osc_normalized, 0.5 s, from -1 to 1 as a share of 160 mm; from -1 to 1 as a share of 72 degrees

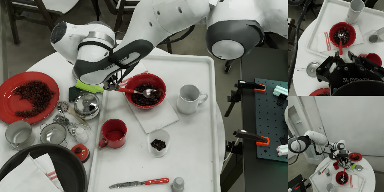R 646 -102 142, -38 -18 -91, -38 93 -2, 38. Camera 441 567 1132, 8 -53 -84, -99 -14 0

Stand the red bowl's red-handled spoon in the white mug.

[-0.005, 0.003, -0.007, 0.000, -0.001, 0.005, 0.10]
